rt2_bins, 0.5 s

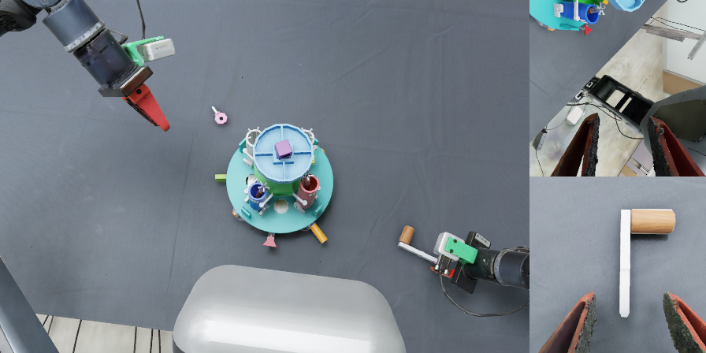R 292 -324 47, 17 47 -87, 94 -34 0, 43. L 404 209 364, -48 -58 -66, -29 -60 74, 31. Camera 159 23 1027, 26 3 -96, 10 -99 0

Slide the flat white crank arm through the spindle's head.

0 128 129 128 128 128 128 118 128 128 128 128 128 128 155
